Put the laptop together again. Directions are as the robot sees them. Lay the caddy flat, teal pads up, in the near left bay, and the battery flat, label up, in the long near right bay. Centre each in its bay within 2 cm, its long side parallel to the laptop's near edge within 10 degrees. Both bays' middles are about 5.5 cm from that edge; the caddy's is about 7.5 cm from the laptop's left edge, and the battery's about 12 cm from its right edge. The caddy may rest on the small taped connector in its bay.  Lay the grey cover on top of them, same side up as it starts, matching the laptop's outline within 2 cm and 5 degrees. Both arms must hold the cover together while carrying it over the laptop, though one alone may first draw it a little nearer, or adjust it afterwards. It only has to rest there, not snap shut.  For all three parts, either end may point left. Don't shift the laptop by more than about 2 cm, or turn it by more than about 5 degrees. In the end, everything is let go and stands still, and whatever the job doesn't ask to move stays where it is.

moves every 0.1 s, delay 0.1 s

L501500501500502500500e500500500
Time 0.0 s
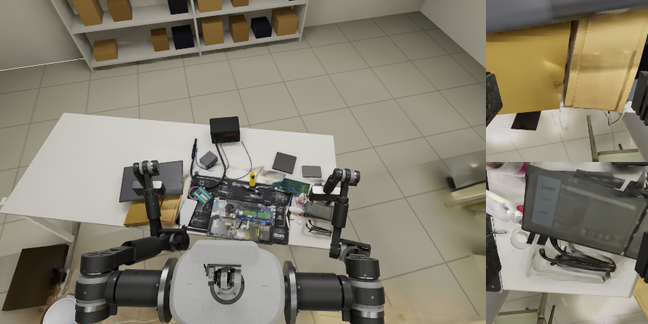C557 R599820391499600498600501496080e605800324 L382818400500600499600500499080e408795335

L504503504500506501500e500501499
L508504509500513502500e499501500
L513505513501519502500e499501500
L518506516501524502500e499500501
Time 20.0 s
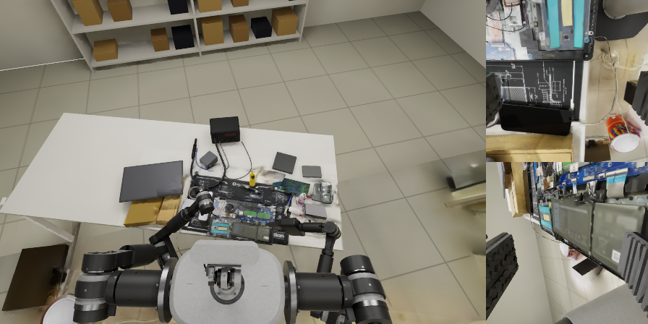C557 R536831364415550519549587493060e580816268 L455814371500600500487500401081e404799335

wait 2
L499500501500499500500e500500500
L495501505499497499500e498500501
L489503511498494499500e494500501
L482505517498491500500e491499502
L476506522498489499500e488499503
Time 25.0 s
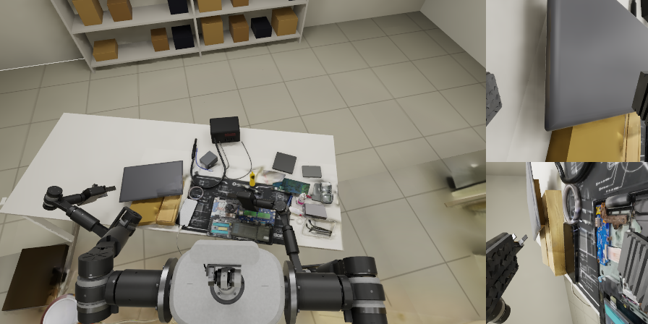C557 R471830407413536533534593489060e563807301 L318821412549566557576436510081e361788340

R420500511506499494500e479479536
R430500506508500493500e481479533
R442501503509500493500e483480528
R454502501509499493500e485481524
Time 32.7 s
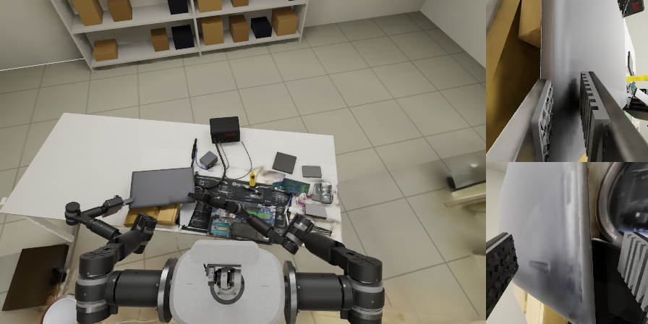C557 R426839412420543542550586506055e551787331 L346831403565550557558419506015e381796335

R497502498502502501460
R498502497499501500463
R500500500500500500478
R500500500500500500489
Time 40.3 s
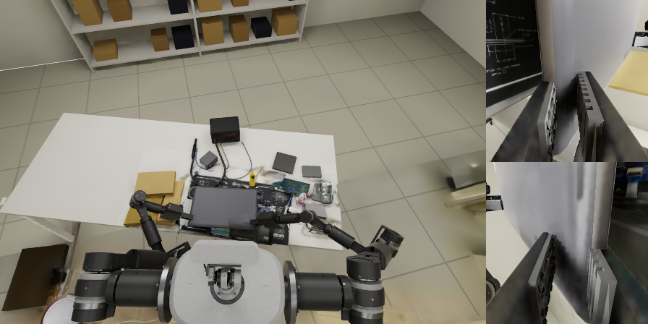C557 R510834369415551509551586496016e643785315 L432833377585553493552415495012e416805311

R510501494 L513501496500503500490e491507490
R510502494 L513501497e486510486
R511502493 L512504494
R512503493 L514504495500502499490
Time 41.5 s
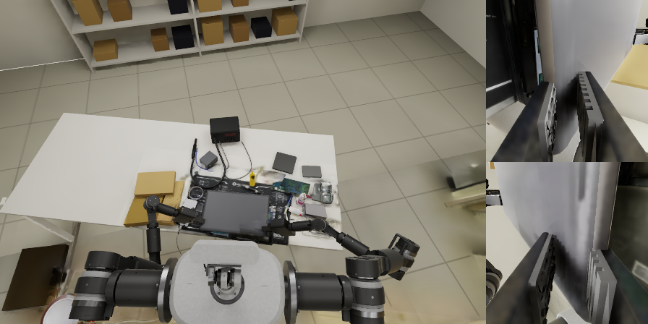C557 R524837362415551509551586495016e654781304 L446836372584553488552415493012e407811299

R510503494 L513503497e485505493
R510503495 L512502496500501499490e477506492
R508502496500501501490 L509504494
R507502495 L509503496
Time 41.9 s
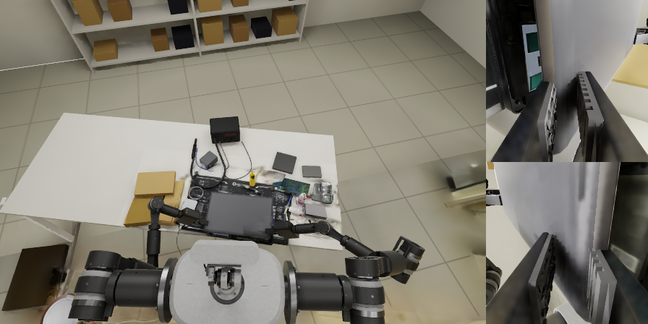C557 R529839359415551510551586494016e657780301 L451838371584553487552415492012e401813297

R507502495e507493498 L509502497500501500490e483503497
R504503497e505494501 L507503498e476504497
R502505498 L503506497
R501504499500501500490 L503505498
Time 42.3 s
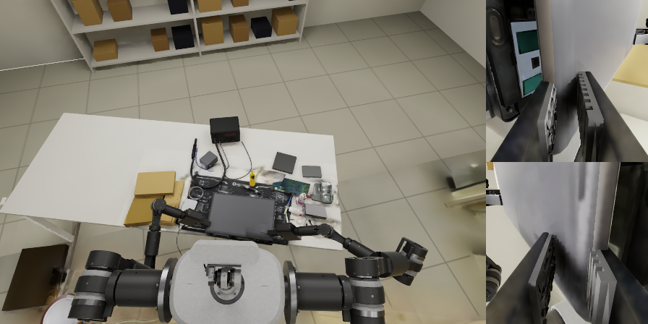C557 R532840358415551511551586493016e659779299 L454839370584553487552415492012e396814295

R501504498 L504505499e485501499
R501503498 L504504499e481502500
R501503499 L501505497
R500502499 L502503498
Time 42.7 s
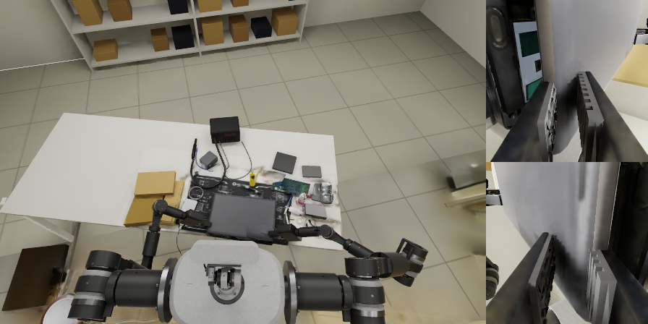C557 R533842357415551511551586493016e659779298 L454841370584553487552415491012e392814295

R500502499 L503503499
R500502499 L503503499e487500501
R500502499 L503502499500501499490e484500502
L500502498
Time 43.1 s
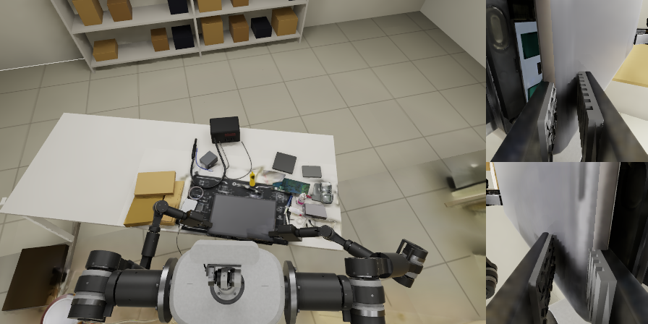C557 R533843357415551511551586493016e659779298 L455843370584552486552415491012e390814295

R499501499 L501502499
R499501500 L502502500
R499501500 L501502499
R498501500 L501501499e491500501
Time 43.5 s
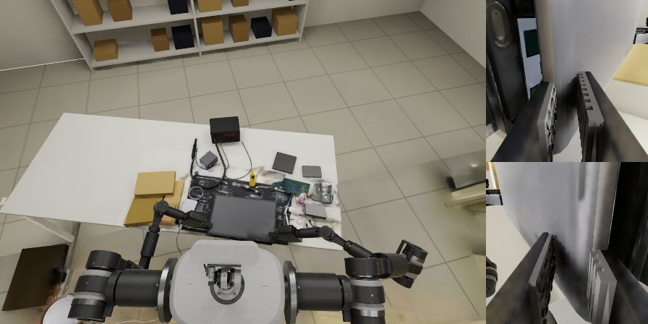C557 R533844357415551511551586493016e658780297 L455843370584552486552415491012e388815295

R498502500 L501501500e489500501
R499502500e500498504 L500503499
R498501500e500498504 L501502499
R499501500 L502502499
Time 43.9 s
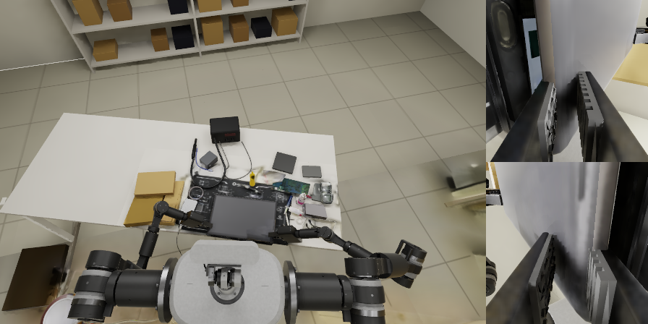C557 R533845357415551511551586493016e658780297 L455844370584552486552415491012e385815295

R499501500 L501502500
hold
hold
hold
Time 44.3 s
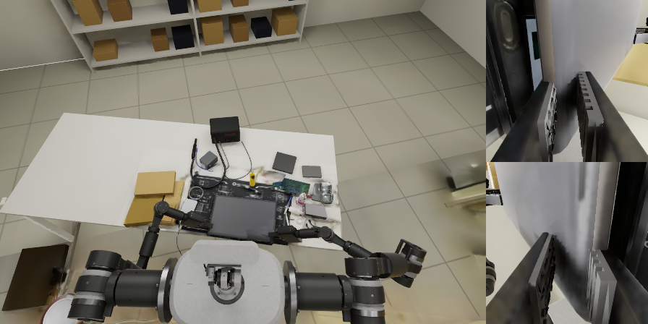C557 R533846357415551511551586493016e658780298 L455845370584552486551415491012e385815295

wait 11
R500499500500500500514
R502498500500500500511
R506497499 L502499500500500500504
R511499499 L500500500
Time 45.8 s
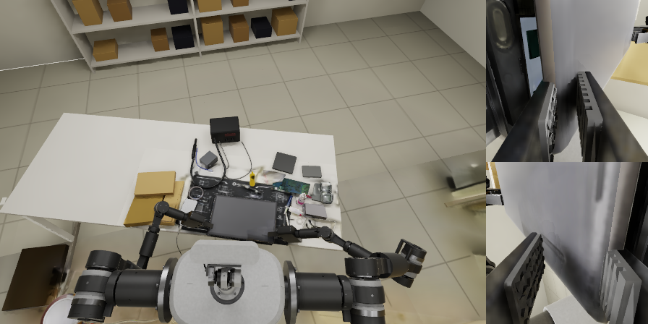C557 R533845357415551511550586493028e659779297 L456845369584552486551414491011e385815295

R512500499 L500500500499500500490
R513501499
R513500499 L498499500500500500514e492500501
R513500499 L497498500500500500512e491500500
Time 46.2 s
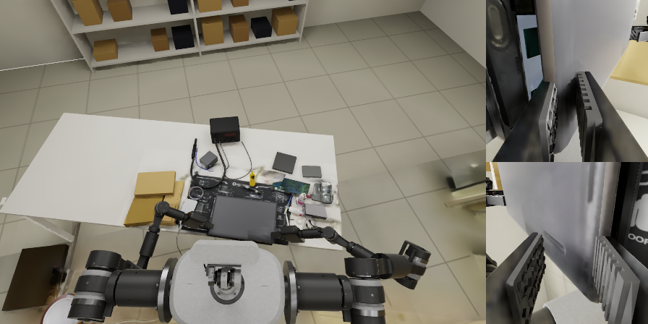C557 R538845357415551512550586493027e661778296 L457845369585551485550414491014e385815295

R509495500500500500504 L493500501500500501505
R505489501 L491500502
R502490502 L492500501
R503490502501500500505 L492500501
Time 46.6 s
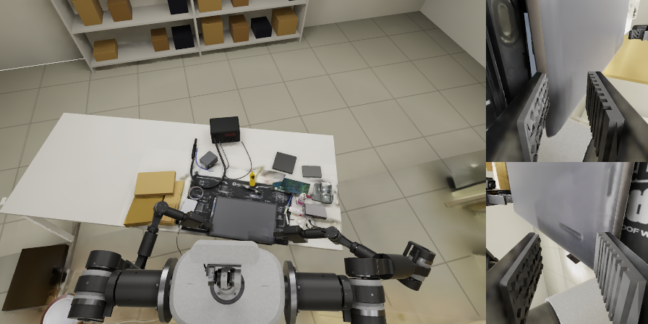C557 R540842356414550511550586493031e663775295 L454845369584552485551414491023e382814295

R503487502500500500505 L491500501
R503490502 L492500502
R503489502501500500505 L492500502
R503487502500500500505 L491500502
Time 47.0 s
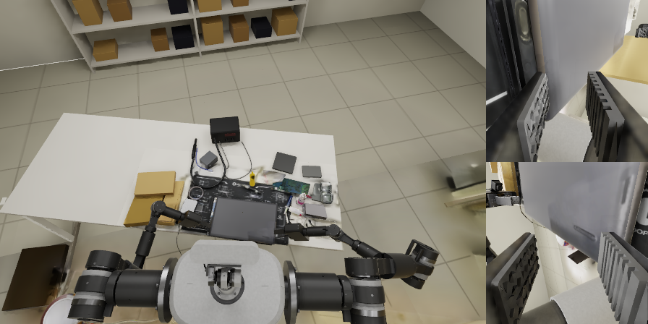C557 R541837357414550511550587494038e665772296 L451844370584551485551414491023e381814296

R503490501e506488507 L492500501
R502493503501500499505e505490506 L495494500499500500513
R502494502501500499505 L497488500500500500513
R501494501 L497486501500500500505
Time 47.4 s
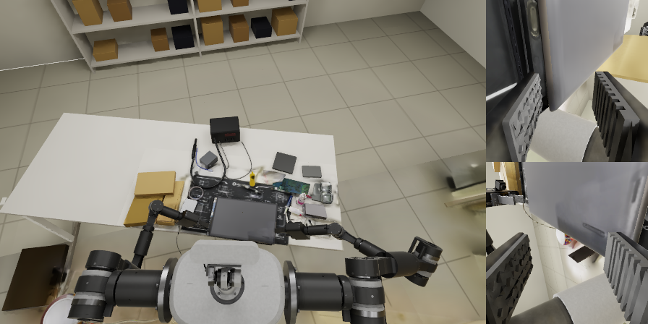C557 R542833357414551511550586494044e667769297 L449842370584551485551414491036e379814296

R502495501 L498486501
R502495501 L498488501e506500502
R502496501 L498489501e507500501
R501496501 L500490501
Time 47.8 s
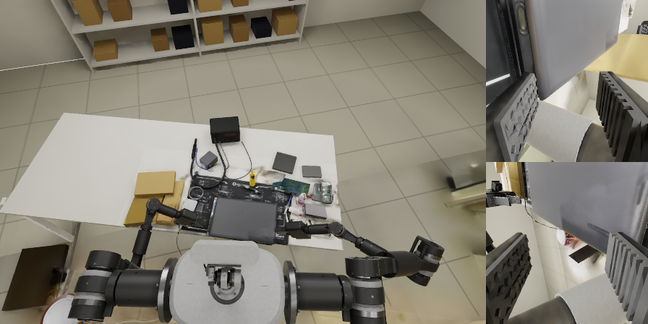C557 R542831357414550511550586494044e668767298 L447837370584552485551414491036e379814297

R501496501500500500506 L499491501500500500514
R501497501500500500505e503492505 L499492500500500500514
R501498500e503492505 L499492500500500500505
R502497501 L499493500
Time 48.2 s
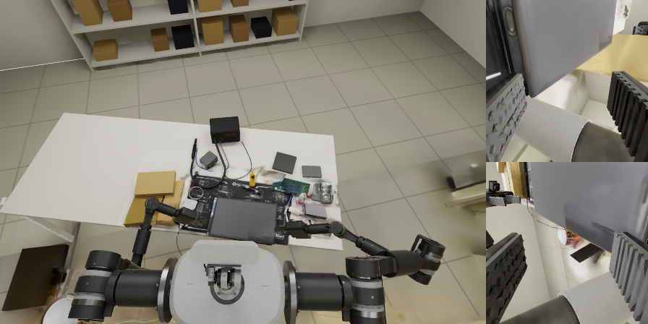C557 R542830357414550511550586493049e668766298 L447834370584552485551414490050e380814298

R501497501 L499494501
R501498501 L499495501
R501498500 L499495500
L499495500
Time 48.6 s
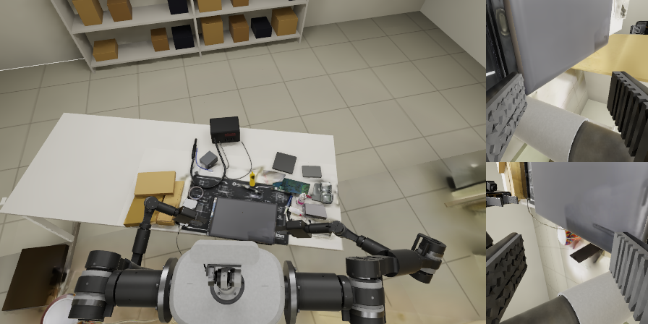C557 R542829358414550511550586494049e669765299 L447832370584552485551414490050e380814298

R501499501 L499495500e506500501
R501499501 L499496500e507500501
R501498500 L501496501
Re502493504 L500497501
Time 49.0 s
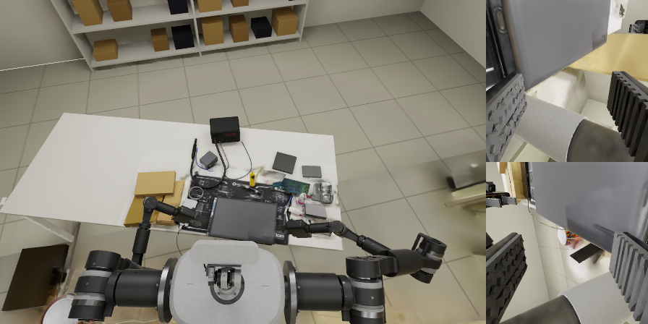C557 R542828358414550511550586494049e669764299 L446830370584552484551414490050e381814299

Re502493505 L500497500
R501499501 L500497500
L500497500
R501499501 L500498500
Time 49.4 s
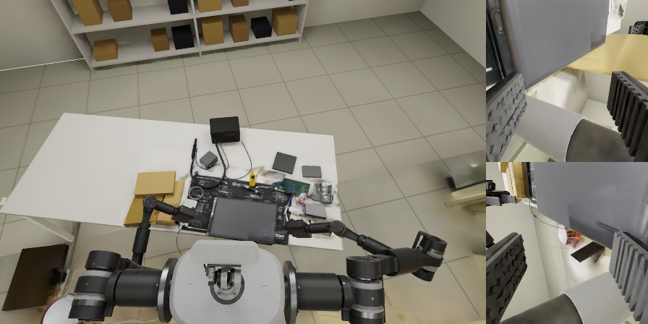C557 R542828357414550511550586494049e669763301 L446829370584552485551415490050e381814299

L499498500
L499497500
R501499500 L500497501
L500497501
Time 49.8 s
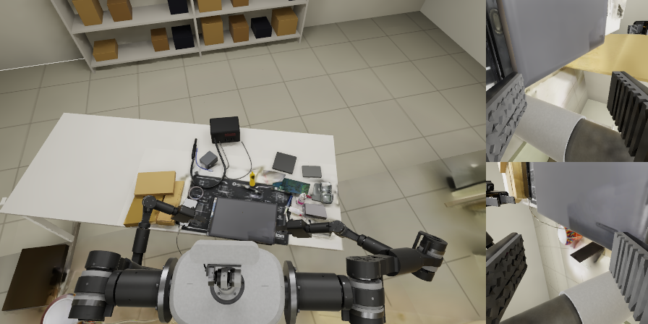C557 R542828358414550511550586494049e670763301 L446828370584552485551415490050e381813299

R500498501 L499497500
Re501494505 L499498500
Re501494504
hold
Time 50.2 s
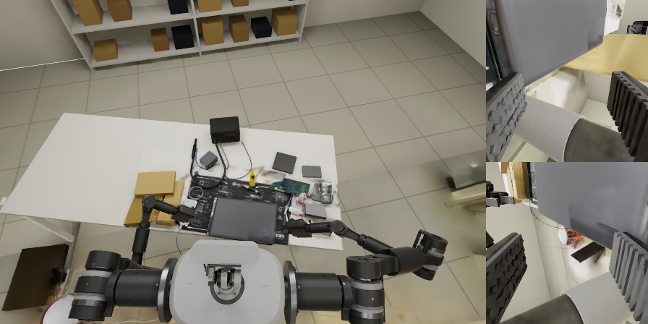C557 R542827358414550511550586493049e670761301 L446827371584552485551414490050e381813300

hold
hold
hold
hold
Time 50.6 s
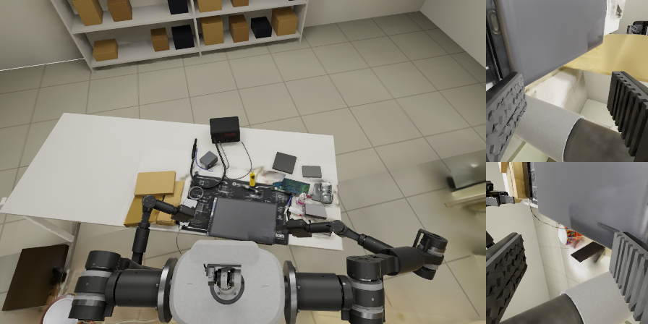C557 R542827358414550511550586494049e670761302 L446827371584552485551414490050e381813300

hold
hold
hold
hold
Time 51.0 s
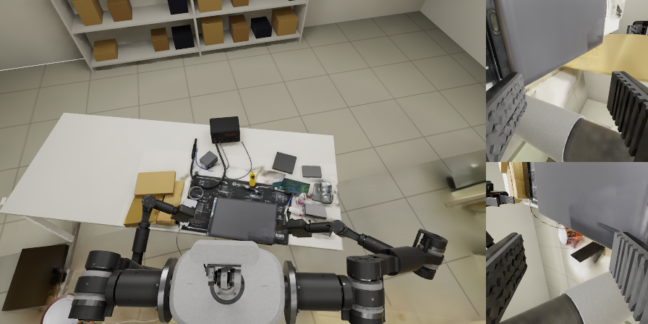C557 R542827358414550511550586493049e670761302 L446827371584552485551414490050e381813300

hold
hold
hold
hold
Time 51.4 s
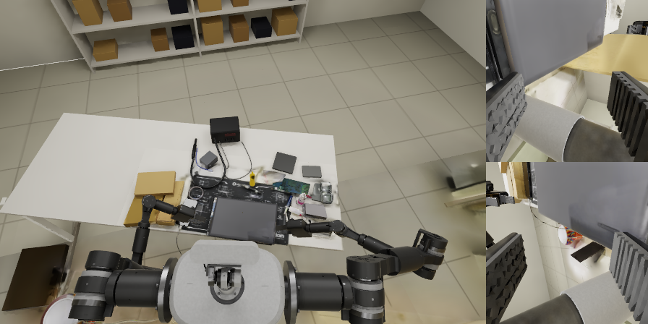C557 R542827358414550511550586493049e670761302 L446827371584552485551414490050e381813300

done
